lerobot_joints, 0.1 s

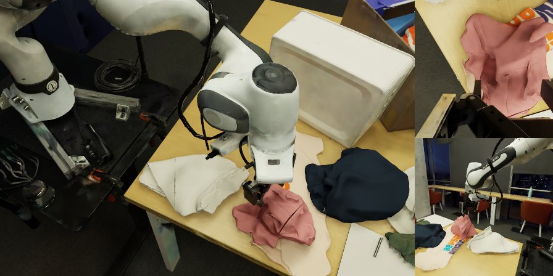R joints 1 44 -1 -83 2 135 18, 762 -1 142, 14 1 -99, 32 94 6, 71. Camera 798 -373 794, -30 54 -79, 87 49 0
{"j1.pos": 0.6, "j2.pos": 43.8, "j3.pos": -1.3, "j4.pos": -82.7, "j5.pos": 1.6, "j6.pos": 134.9, "j7.pos": 17.9, "grip.pos": 81}

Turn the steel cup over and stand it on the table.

{"j1.pos": -0.9, "j2.pos": 32.4, "j3.pos": -1.6, "j4.pos": -93.1, "j5.pos": 0.5, "j6.pos": 128.8, "j7.pos": 11.1, "grip.pos": 87}
